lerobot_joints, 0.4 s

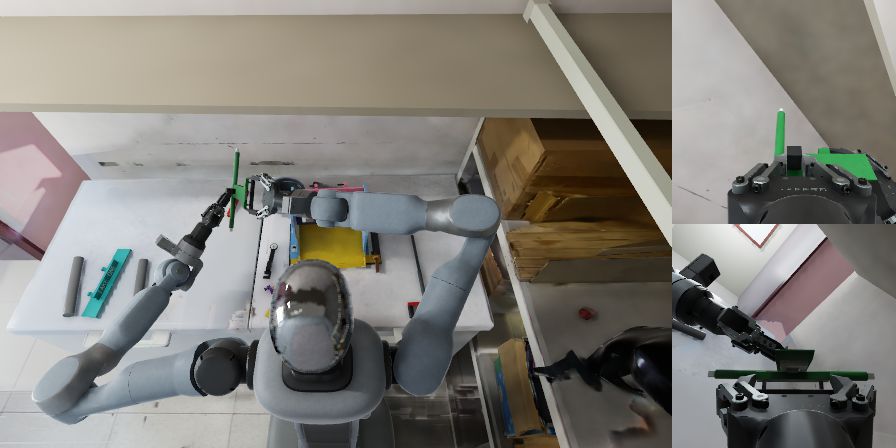R joints 60 65 -78 107 71 -11 5, 486 237 365, 41 86 -30, 73 -12 67, 88. L joints 117 -12 -71 -115 -120 -14 34, 503 292 352, 78 -52 34, -62 -54 57, 18. Camera -174 -43 1177, 56 1 -83, 1 -100 -1
{"right_j1.pos": 59.6, "right_j2.pos": 65.0, "right_j3.pos": -77.9, "right_j4.pos": 107.1, "right_j5.pos": 71.5, "right_j6.pos": -10.5, "right_j7.pos": 4.7, "right_grip.pos": 85, "left_j1.pos": 116.5, "left_j2.pos": -11.8, "left_j3.pos": -71.0, "left_j4.pos": -115.0, "left_j5.pos": -120.0, "left_j6.pos": -14.3, "left_j7.pos": 33.8, "left_grip.pos": 17}

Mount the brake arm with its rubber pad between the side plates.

{"right_j1.pos": 59.1, "right_j2.pos": 63.9, "right_j3.pos": -78.0, "right_j4.pos": 107.4, "right_j5.pos": 70.6, "right_j6.pos": -8.6, "right_j7.pos": 4.1, "right_grip.pos": 46, "left_j1.pos": 116.5, "left_j2.pos": -12.0, "left_j3.pos": -71.1, "left_j4.pos": -115.2, "left_j5.pos": -119.9, "left_j6.pos": -14.2, "left_j7.pos": 33.7, "left_grip.pos": 0}
